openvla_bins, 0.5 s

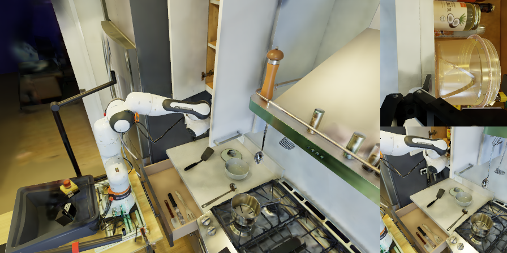R 256 -144 1383, 73 -52 44, -13 -75 -65, 88. Camera 1290, 0 -81 -59

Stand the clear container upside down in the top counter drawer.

128 128 128 128 127 129 253
